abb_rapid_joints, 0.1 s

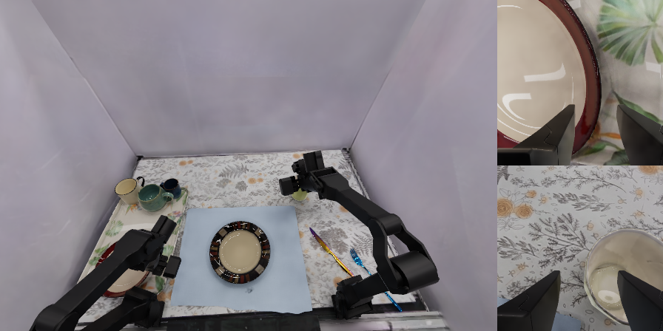R joints 13 89 62 -23 0 0, 404 -211 143, 63 14 -77, 23 -97 0, 39. L joints -18 58 32 -67 -22 -8, 128 331 63, 6 36 -93, -16 -91 -37, 28. Camera -71 -13 797, 66 -1 -75, -3 -100 -2
T_ROB_R: MoveAbsJ [13.1,89.1,62.1,-23.0,0.1,-0.2], vmax, fine, tool0;
T_ROB_R: g_MoveTo 39.3;
T_ROB_L: MoveAbsJ [-17.5,58.5,31.9,-66.6,-21.6,-8.0], vmax, fine, tool0;
T_ROB_L: g_MoveTo 27.9;

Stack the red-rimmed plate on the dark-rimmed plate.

T_ROB_R: g_MoveTo 39.6;
T_ROB_L: MoveAbsJ [-15.8,58.7,30.3,-64.1,-21.5,-6.2], vmax, fine, tool0;
T_ROB_L: g_MoveTo 28.0;
